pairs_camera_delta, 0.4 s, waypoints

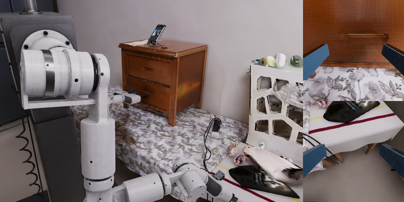R 285 354 898, 62 48 63, 54 32 -78, 94. L -78 -42 1580, 59 -14 80, 80 25 -55, 94. Base. Head 23 46. Camera 778, 0 -92 -40

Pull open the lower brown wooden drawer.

R: position x=+0 y=+0 z=+0 | L: position x=+7 y=-8 z=-6 rotation rx=+1.6 ry=+1.6 rz=-1.0 | base forward=+0 left=+0 turn_left=+0.0
